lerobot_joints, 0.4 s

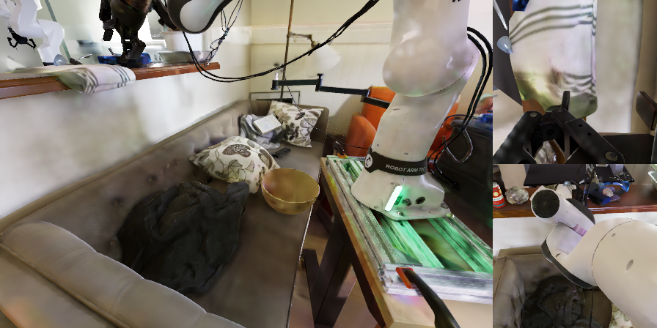R joints -47 21 40 -101 -61 160 -35, 783 -142 686, 71 -27 -65, -61 21 -76, 70. Camera 319 483 681, 10 -86 -50, -99 -12 0
{"j1.pos": -46.9, "j2.pos": 21.3, "j3.pos": 40.0, "j4.pos": -101.1, "j5.pos": -60.8, "j6.pos": 159.8, "j7.pos": -34.8, "grip.pos": 80}

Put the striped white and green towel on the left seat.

{"j1.pos": -47.8, "j2.pos": 27.7, "j3.pos": 43.2, "j4.pos": -93.9, "j5.pos": -56.4, "j6.pos": 158.5, "j7.pos": -44.8, "grip.pos": 80}
